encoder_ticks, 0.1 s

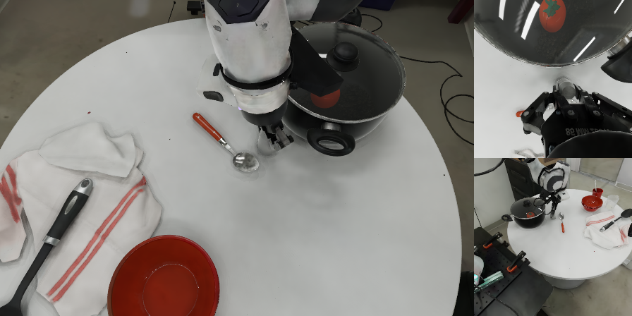R joints -9 50 9 -103 4 147 54, 603 26 45, -10 18 -98, 88 48 0, 39. Camera 903 -43 549, -45 1 -89, 2 100 0
1942,2620,2151,876,2099,3718,2665,39

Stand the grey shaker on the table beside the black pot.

1929,2549,2161,865,2077,3645,2599,0
